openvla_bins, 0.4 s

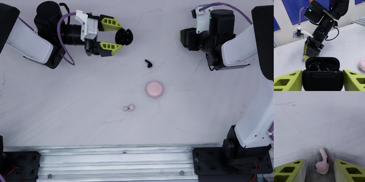R 178 -196 840, -26 -46 85, 96 -22 18, 36. L -50 -152 712, 100 4 0, -4 99 -14, 50. Camera 706, 0 -41 -91

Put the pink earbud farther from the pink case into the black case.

128 128 128 128 127 127 68 128 128 128 128 128 128 23
